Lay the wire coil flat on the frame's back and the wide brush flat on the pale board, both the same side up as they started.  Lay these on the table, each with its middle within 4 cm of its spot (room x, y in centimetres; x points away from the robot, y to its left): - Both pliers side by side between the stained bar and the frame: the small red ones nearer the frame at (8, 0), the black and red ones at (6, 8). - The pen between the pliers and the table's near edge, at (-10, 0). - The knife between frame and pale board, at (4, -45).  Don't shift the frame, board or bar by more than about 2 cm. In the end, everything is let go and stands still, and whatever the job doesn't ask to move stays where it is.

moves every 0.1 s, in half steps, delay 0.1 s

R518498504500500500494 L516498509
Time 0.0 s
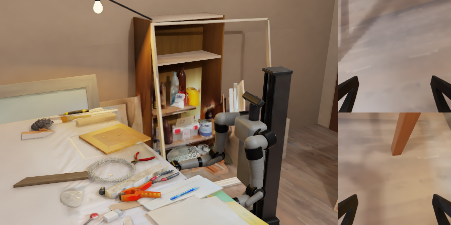C520 R466828775427567489470482594089e581774801 L511830643435568466470518594089e618775689

R536496505500500500494 L530492518
R573496513500500500481 L563490533500500500489
R605502521501500496485 L588492545501498498489
R628502527501500496474 L610494557503498499483
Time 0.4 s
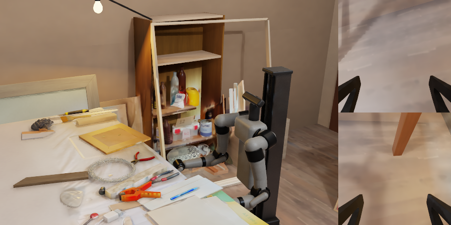C520 R474825775426566488469482593071e589777804 L518827647434567466471519594081e627777692

R636500529501502496482e634520522 L619496560503498497490e616518557
R625498530501502496477e627510512 L612494551501498496487e605510559
R613504520499500496488 L598494548501500498493
R585504511499498497488 L569494539503502499492
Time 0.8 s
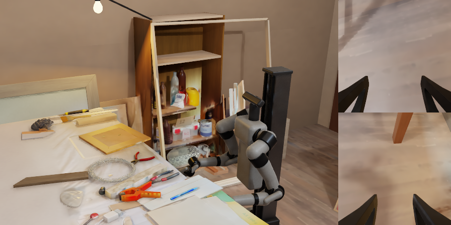C520 R498824780426567490471482594038e611780809 L539825658435568465469519593062e647780701

R559500513501498498494 L551496525
R527496509 L524496512
R507496504 L506494502
hold
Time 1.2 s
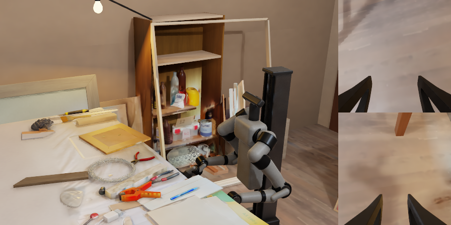C520 R508824782427568489470482594029e622779811 L547824663435568466470518594056e656779705

hold
hold
hold
hold
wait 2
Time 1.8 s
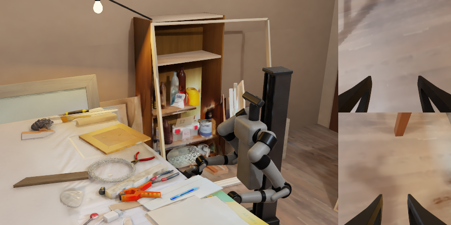C520 R508824782427568490470482594029e622779812 L547824662435568466470519594056e656778705

hold
R501486498e501486498 L500486500e499486502
R501472498e501472498 L499472502e499472502
R500460500e501462498 L499460502e500462500
R500456500e500458500 L499456502e500458500
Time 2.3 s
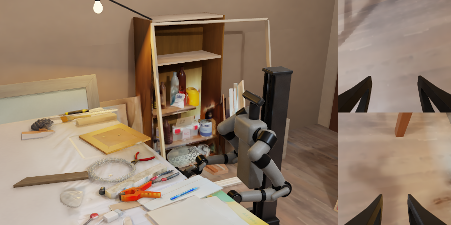C520 R508821782427568489469482594029e622776812 L547821662435568466470519594056e656776705

R500456500e500456500 L499456502e499456502
R500456500e500456500 L500458500e499456502
R500456500e501456498 L500458500e500456500
R499456502e501456498 L500458500e500456500
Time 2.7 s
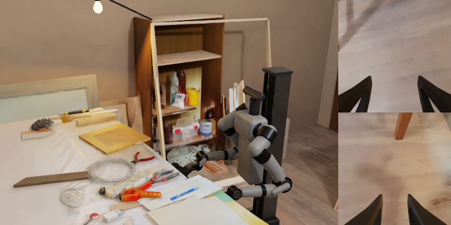C520 R508814782427567489469482594029e622769812 L547814662435568466470519594056e656769705

R500456500e500456500 L499458502e500456500
R500456500e500456500 L499458502e499456502
R499456502e501456498 L499458502e499456502
R501458503e501456498 L499458502e500456500
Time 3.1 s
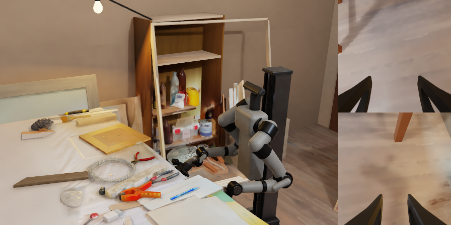C520 R508807782427567489469483594029e622762812 L547807662435568466470519594056e656762705

R502458501e500456500 L499458502e500456500
R500456500e500456500 L499458502e500456500
R499456502e501456498 L499458502e499456502
R499456502e501456498 L499458502e499456502
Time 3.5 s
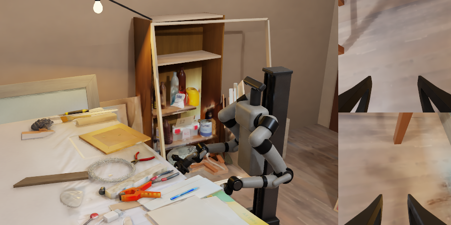C520 R508800782427567489469483594029e622756812 L547800662435568466470519594056e656755705

R500456500e500456500 L499458502e499456502
R500456500e500456500 L499458502e500456500
R500456500e501456498 L499458502e500456500
R502456501e501456498 L499458502e500456500
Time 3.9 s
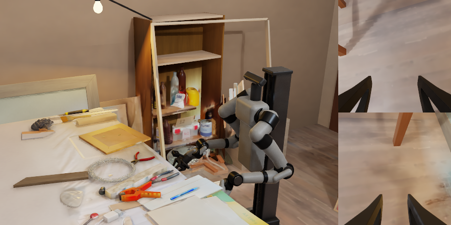C520 R508793782427567489469483594029e622749812 L547793662435568466470519594056e656748705

R502456501e500456500 L499458502e499456502
R500456500e500456500 L499458502e499456502
R499456502e501456498 L499458502e500456500
R499458502e501456498 L499458502e500454500
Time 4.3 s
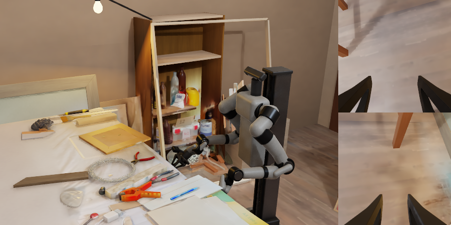C520 R508786782427567489469483594029e622742812 L547786662435568466470519594056e656741705

R502458501e500456500 L499458502e500456500
R502458501e500456500 L499458502e499456502
R501458503e501456498 L499458502e499456502
R499458502e501456498 L499458502e500456500
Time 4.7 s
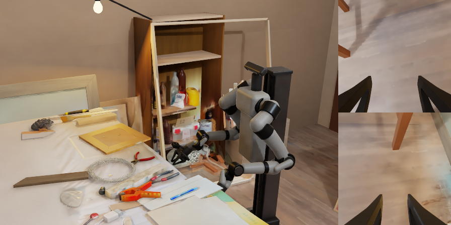C520 R508779782427567489469483594029e622735812 L547779662435568466470519594056e656734705

R500458500e500456500 L499458502e500456500
R500458500e500456500 L499458502e500456500
R501458503e501456498 L499458502e499456502
R501458503e501456498 L499458502e499456502
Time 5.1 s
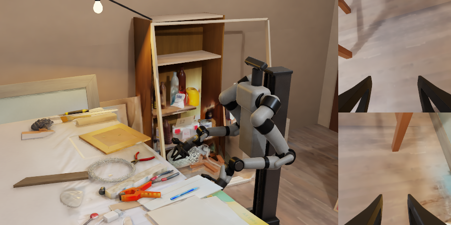C520 R508772782427567489469483594029e622727812 L547772662435568466470519594056e656727705

R502458501e500456500 L499458502e500456500
R500458500e500456500 L499458502e500456500
R499458502e501456498 L499458502e499456502
R501458503e501456498 L499458502e499456502
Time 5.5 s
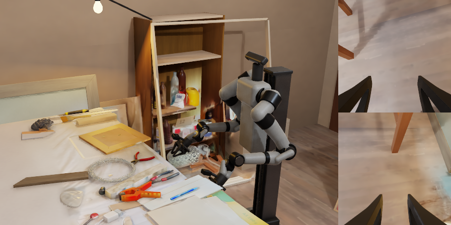C520 R508765782427567489469483594029e622721812 L547765662435568466470519594056e656720705

R502458501e500456500 L499458502e500456500
R500458500e500456500 L499458502e500456500
R499458502e501456498 L499458502e500456500
R501458503e501456498 L499458502e499456502
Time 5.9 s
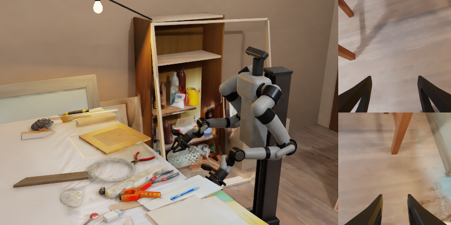C520 R508757782427567489469483594029e622713812 L547757662435568466470519594056e656712705

R502458501e500456500 L499458502e499456502
R502458501e500456500 L499458502e500456500
R499458502e501456498 L499458502e500456500
R499458502e501456498 L499458502e499456502
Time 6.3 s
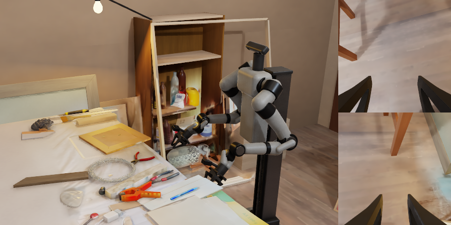C520 R508751782427567489469483594029e622707812 L547751662435568466470519594056e656706705

R502458501e500456500 L499458502e499456502
R502458501e500456500 L499458502e500456500
R499458502e501456498 L499458502e500456500
R499456502e501456498 L499458502e500454500
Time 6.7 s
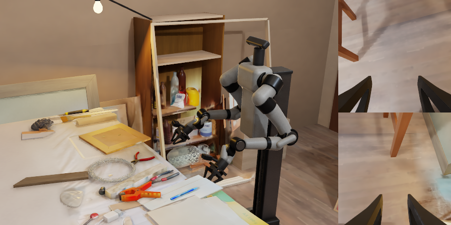C520 R508744782427567489469483594029e622700812 L547744662435568466470519594056e656699705

R502458501e500456500 L499456502e499456502
R502458501e500456500 L499458502e499456502
R499458502e501456498 L499458502e500456500
R499458502e501456498 L499458502e500456500
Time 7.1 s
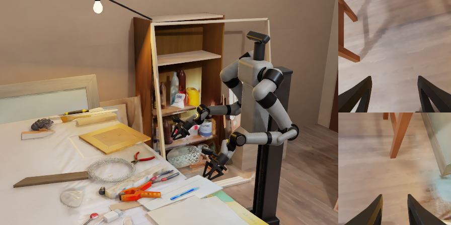C520 R508737782427567489469483594029e622693812 L547737662435568466470519594056e656692705

R502458501e500456500 L499458502e500456500
R502458501e500456500 L499458502e499456502
R499458502e501456498 L499458502e499456502
R499468502e501466498 L499468502e499466502
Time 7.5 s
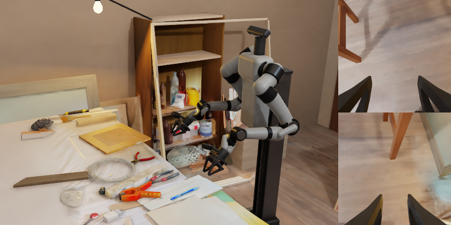C520 R508730782427567489469483594029e622686812 L547730662435568466470519594056e656686705

R502482501e500480500 L499482502e500480500
R502494501e500490500 L499494502e500490500
Re501494498 Le499494502
Re501494498 Le499494502
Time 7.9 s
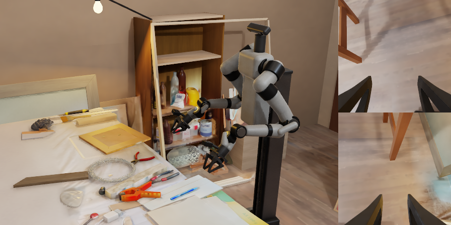C520 R508727782427567489469483594029e621683812 L547727662435568466470519594056e656682704

Re501494498 Le499494502
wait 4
R498488508504498493500 L498492506497508495500
R493476515506494487500 L496484511496514492500
R476442522509486480500 L488466519492530487500
R470422528512480470500 L479454527488542484500
R460404533515476467500 L474444527485548481500
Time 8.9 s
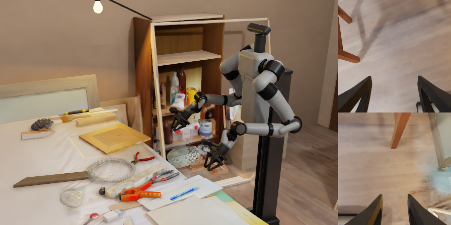C520 R508723786439579489462483591029e613681817 L548725666437573474485522596056e657680696

R459400537516474463500 L477446531484550478500
R461400542517474459500 L476444530484552478500
R459402548519476460500 L477444524484552478500
R462402565525476456500e346270591 L477442524484552478500
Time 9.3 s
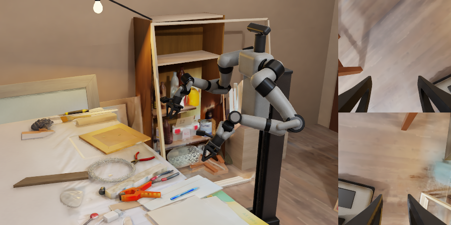C520 R503707791465593487442490581029e586664832 L544717674444582489523528593056e651670675

R457390581527476454500e361220560 L477442526485552476500
R442382601523488474500e413246529 L477440526484550478500
R450400602514496482500e461302502 L474440517483550480500
R455426620504518506500 L474442508481548479500e415366449
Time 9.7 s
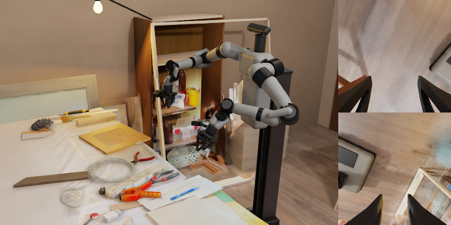C520 R498691808497600499429499571029e566622844 L541708683461592503564525573056e635646655

R459450619493534527500 L468438513483550482500e418372469
R488496639496542526500 L462430513482550484500
R510526649496542518500 L460430514484550484500
R496508652499544523500 L465436529487550481500
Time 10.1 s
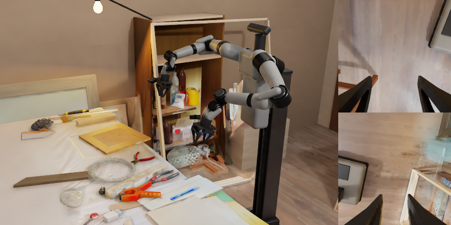C520 R492685826480598493447495585029e571605849 L539700686477597505586518548056e622627650

R482488656500544525500 L469440532487550481500
R478484636498538527500 L470446528487548483500
R485488617496534524500 L472450527489546484500
R490490581496524518500 L480464521492534487500
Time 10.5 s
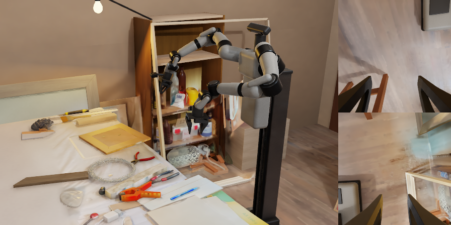C520 R490686854464593499474491596029e576593849 L535690693494600503599505515056e612616652

R489490558498516512500 L485472514494522494500
R491490529499508508500 L494486506497512497500
R494494511 L497496501
R497496501
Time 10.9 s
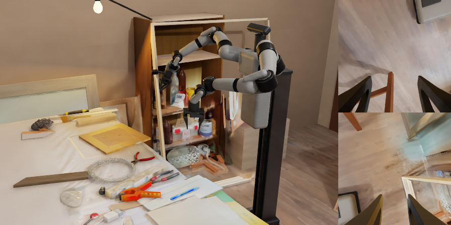C520 R489686864457590503485490598029e577592849 L533686696500600500600500502056e608613654

R496496499
R496496499
R496496501
R498496499
hold
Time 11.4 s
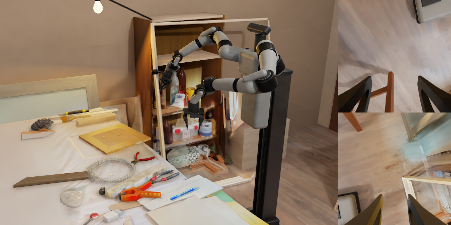C520 R489686864457590502485490598029e577592849 L533687695500600500600500501056e608613654

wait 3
B505500503
B510500505
B514499506
B518499506
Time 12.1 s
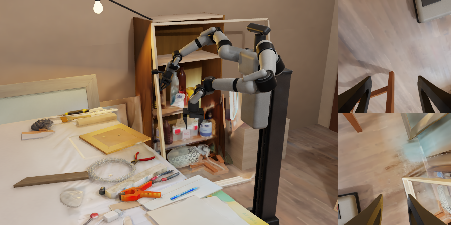C520 R488685864457590502485490598029e576592848 L532686695500600500600500501056e607613653

B519499507
B519499507
B520499507
B520499507
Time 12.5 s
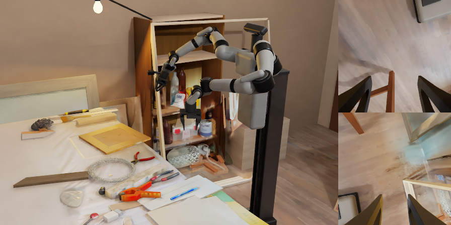C520 R482685860457590502484490598029e570592846 L529686692500600500600500503056e604613652

B520499507
B519499507
B519499507
B519499507
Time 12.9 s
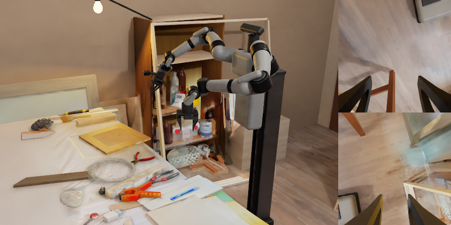C520 R475685856457590501482490598029e563592844 L524686689500600500600500504056e600613650

B519499507
B519499507
B519499507
B519499508
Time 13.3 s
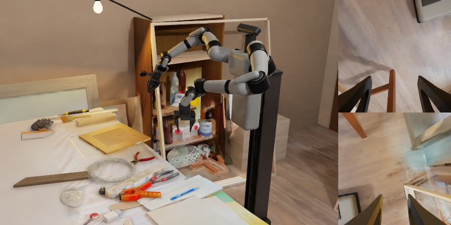C520 R469685853457590500481490598029e558592842 L521686686500600500600500505056e598613648

B520499507
B520499507
B520499507
B519499507
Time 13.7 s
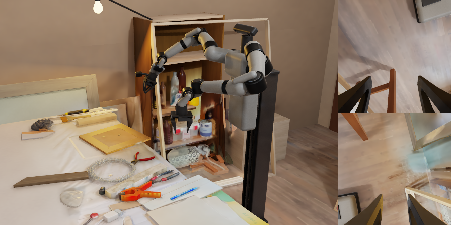C520 R463685849457590500479490597029e552592839 L517686683500600500600500507056e594613646

B519499507
B519499508
B519499508
B519500507
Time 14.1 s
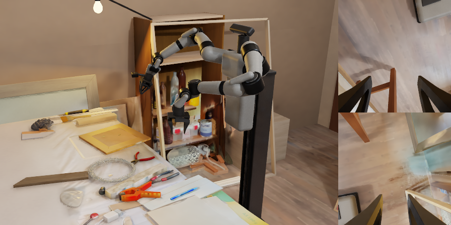C520 R457685845457590499478490597029e546592837 L513686680500600500600500509056e591613644

B520500507
B520500507
B520500507
B520500507
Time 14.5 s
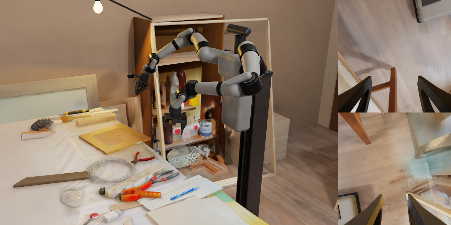C520 R451685841457590498476490597029e540592834 L510686677500600500599500510056e588613643

B519500507
B519500507
B519500507
B519500507
